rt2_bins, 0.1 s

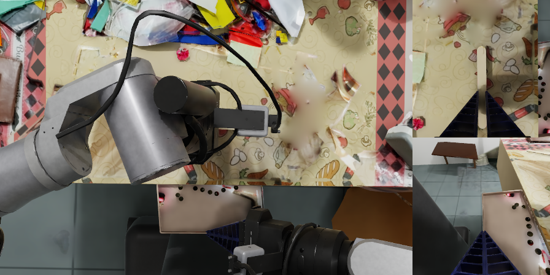R 116 -32 -4, 1 85 -53, 100 -1 0, 2. L 311 -37 30, -1 -38 -93, -100 3 1, 13. Camera 302 -2 715, -2 -3 -100, 1 -100 3

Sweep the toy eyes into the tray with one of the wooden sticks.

0 127 128 128 128 128 128 255 141 132 128 128 128 128 255
